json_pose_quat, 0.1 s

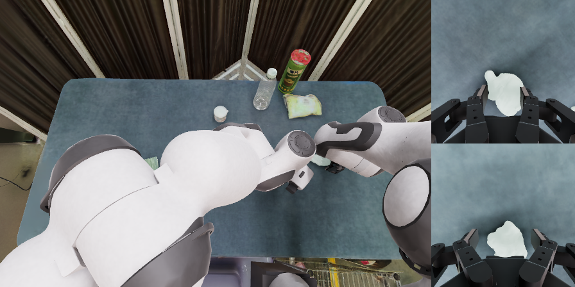R 462 -418 25, 0 0 -100, -97 23 0, 73. L 378 -194 26, 1 -1 -100, -79 61 -1, 43. Camera 160 -1 851, 37 1 -93, 7 -100 1
{"right": {"position": [0.462, -0.418, 0.025], "rotation": [0.001, 0.619, -0.786, -0.001], "gripper": 0.073}, "left": {"position": [0.378, -0.194, 0.026], "rotation": [0.003, -0.442, 0.897, -0.005], "gripper": 0.043}}

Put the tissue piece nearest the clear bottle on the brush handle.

{"right": {"position": [0.464, -0.418, 0.054], "rotation": [0.000, 0.622, -0.783, -0.001]}, "left": {"position": [0.373, -0.177, 0.083], "rotation": [-0.001, -0.441, 0.898, 0.001], "gripper": 0.002}}
